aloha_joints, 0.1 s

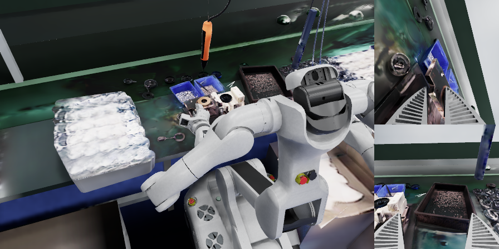R joints -143 4 7 -167 5 -25 6, 356 -251 175, 93 1 -36, 0 -100 -3, 119. L joints 86 60 39 -136 -105 -41 22, 510 146 85, 92 -21 -33, 24 -37 90, 30. Camera -528 529 1081, 67 -22 -71, -31 -95 0
[1.497, 1.055, 0.684, -2.378, -1.835, -0.710, 0.377, 0.25, -2.504, 0.074, 0.130, -2.915, 0.090, -0.430, 0.112, 0.99]

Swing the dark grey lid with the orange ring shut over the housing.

[1.464, 1.131, 0.698, -2.417, -1.691, -0.667, 0.485, 0.24, -2.504, 0.074, 0.130, -2.915, 0.090, -0.430, 0.112, 0.99]
